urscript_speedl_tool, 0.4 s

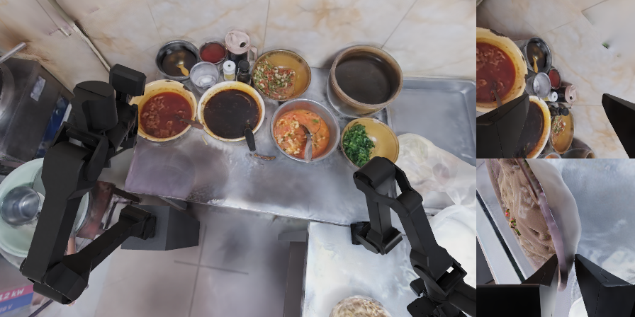R 561 786 -216, 44 56 -70, -8 80 59, 11. L -228 539 318, 6 52 85, 36 -81 47, 69. Camera 883, 1 96 29, 100 -1 0

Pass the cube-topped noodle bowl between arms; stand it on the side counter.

speedl(in_tool([0.002, 0.005, 0.002, -0.01, 0.01, 0.00]), a=5) # right
rq_move(255) # right
speedl(in_tool([0.000, 0.000, 0.000, 0.00, 0.00, 0.00]), a=5) # left
rq_move(47) # left
